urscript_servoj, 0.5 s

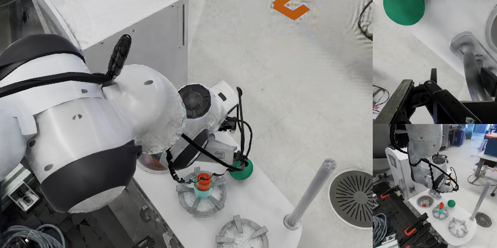R joints -12 67 14 -99 -26 184 -31, 673 97 132, 33 22 -92, -73 68 -10, 62. Camera 290 -349 1124, 29 43 -86, 83 -56 0
servoj([-0.2104, 1.1725, 0.2481, -1.7205, -0.4558, 3.2132, -0.5405])
rq_move(77)

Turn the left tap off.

servoj([-0.2980, 1.0138, 0.3298, -1.9367, -0.4043, 3.2426, -0.4173])
rq_move(76)
